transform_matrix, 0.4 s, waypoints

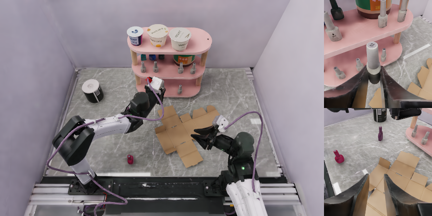R 173 -154 227, 53 85 -2, 85 -53 -2, 27. L 403 -16 228, 88 -48 -1, -48 -88 -1, 19. Camera -187 -25 966, 54 1 -84, 1 -100 0
right matrix: 0.026 0.847 0.532 0.173 0.003 -0.532 0.847 -0.154 1.000 -0.020 -0.016 0.227; gripper: 0.027
left matrix: 0.005 -0.475 0.880 0.403 -0.011 -0.880 -0.475 -0.016 1.000 -0.007 -0.010 0.228; gripper: 0.019

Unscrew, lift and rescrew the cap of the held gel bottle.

right matrix: 0.046 0.998 0.030 0.257 -0.046 -0.028 0.999 -0.080 0.998 -0.048 0.044 0.282; gripper: 0.026
left matrix: 0.012 -0.940 0.340 0.311 0.033 -0.339 -0.940 -0.009 0.999 0.023 0.027 0.228; gripper: 0.000
